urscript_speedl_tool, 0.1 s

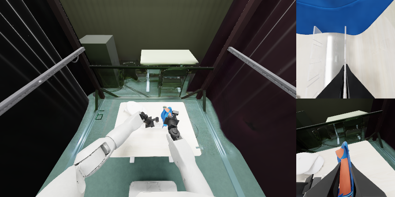R 187 670 428, 11 34 94, 97 16 -17, 20. L 56 860 425, 55 83 -1, -2 1 -100, 3. Base. Camera 912, 0 74 68, 100 0 0

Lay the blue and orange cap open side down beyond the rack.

speedl(in_tool([0.010, -0.020, -0.008, -0.05, 0.01, -0.04]), a=5) # right
rq_move(255) # right
speedl(in_tool([0.018, -0.011, -0.012, 0.04, 0.05, 0.05]), a=5) # left
rq_move(255) # left
set_base([0.000, 0.000, 0.00])
